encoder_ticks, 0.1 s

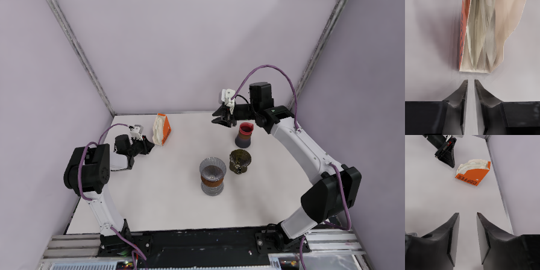R joints 19 93 93 -28 -52 -46, 377 -50 330, 26 93 -28, 91 -14 39, 25. L joints 7 113 47 41 30 -1, 473 279 42, 85 -40 -34, -34 -91 23, 10. Camera -118 1 808, 65 0 -76, -2 -100 -1
2259,3101,3102,1733,1452,1524,25,2125,3336,2587,2520,2391,2037,10

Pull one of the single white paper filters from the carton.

2218,3129,3099,1799,1342,1479,26,2125,3336,2587,2520,2391,2038,10
